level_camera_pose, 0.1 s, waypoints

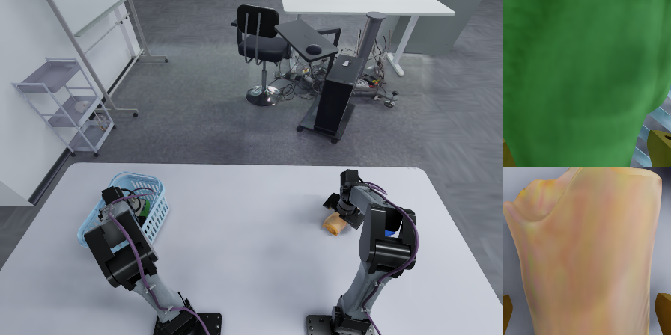R 363 848 457, 18 97 18, 71 0 -70, 93. L -443 844 399, -24 95 22, 97 24 3, 79. Camera 874, 0 77 64, 100 0 0
R591712364518597518571500430093 L389711350476595522597524503079

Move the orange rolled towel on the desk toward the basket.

R591712364518597517570500429093 L387710350473594521596526507080
